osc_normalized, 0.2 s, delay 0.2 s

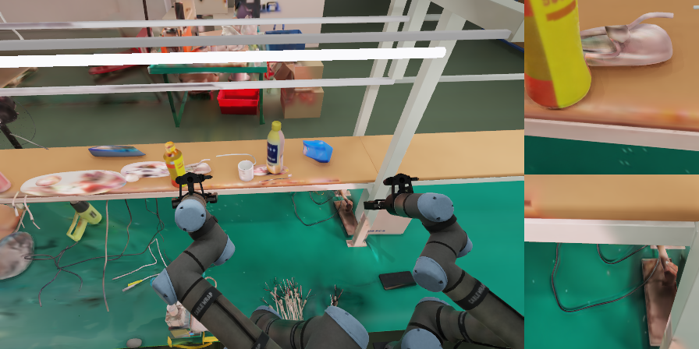R 423 -234 475, 67 8 -74, 8 -100 -4, 87. L 453 430 527, 77 13 -62, 13 -99 -4, 88. Camera -226 238 1286, 71 -5 -70, -7 -100 0

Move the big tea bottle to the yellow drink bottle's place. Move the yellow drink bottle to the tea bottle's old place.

[0.132, 0.291, 0.108, 0.036, -0.168, 0.059, -1.00, 0.081, 0.083, 0.090, 0.030, -0.184, 0.065, -1.00]
